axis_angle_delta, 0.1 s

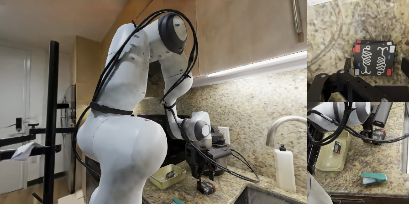R 462 72 39, 2 -2 -100, -99 17 -2, 78. Camera -100 -287 404, 59 80 6, 81 -59 -4

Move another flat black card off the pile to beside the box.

position: 0.2 0.0 -0.7; rotation: 0.31 0.05 -0.95 2.1; gripper: 7.9
